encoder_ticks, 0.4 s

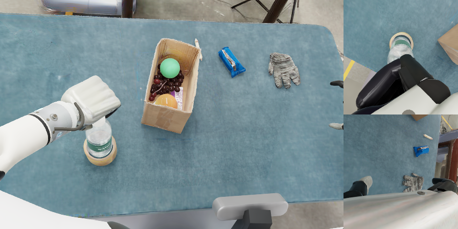R joints 7 -69 3 -84 -90 89 -4, 358 -376 219, 51 41 -76, 78 15 61, 105, tips -7 72 139, -18 162 146, -16 82 75, -38 83 72, -49 78 67. L joints -41 -28 1 -121 104 45 8, 303 249 250, -1 0 -100, 54 -84 0, 31, tips 3 89 119, 28 116 146, 25 75 72, 42 70 77, 58 68 66. Camera 9 204 880, 43 -17 -89, -7 -99 15
2123,1258,2084,1097,1025,3059,1999,105,-7,72,139,-18,162,146,-16,82,75,-38,83,72,-49,78,67,1577,1729,2054,666,3232,2558,2134,31,3,89,119,28,116,146,25,75,72,42,70,77,58,68,66

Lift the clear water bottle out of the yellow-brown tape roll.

2123,1258,2084,1097,1025,3059,1999,105,-7,72,139,-18,162,146,-16,82,75,-38,83,72,-49,78,67,1557,1782,2055,659,3260,2566,2082,0,3,89,119,29,116,146,25,75,72,42,70,77,58,68,66
